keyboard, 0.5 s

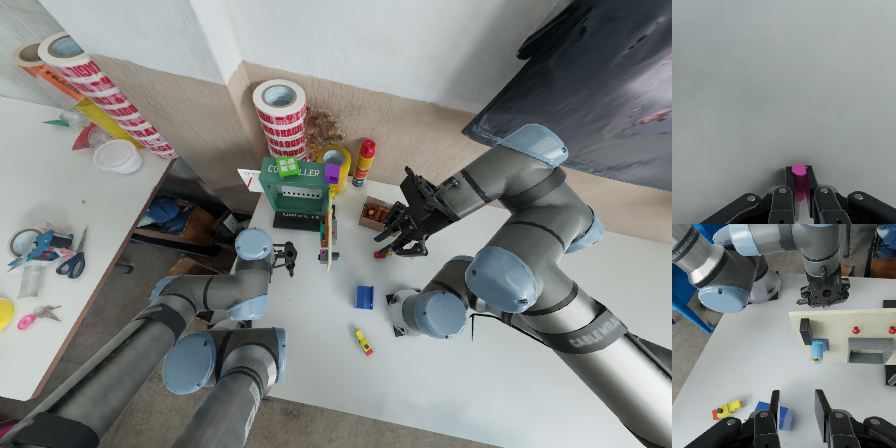R 144 450 136, -56 78 -27, -14 24 96, 33. L -192 746 129, -13 99 0, 17 2 -99, 13. Camera 762, 7 92 38, 100 -7 0

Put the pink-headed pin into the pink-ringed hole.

L> r21 x13
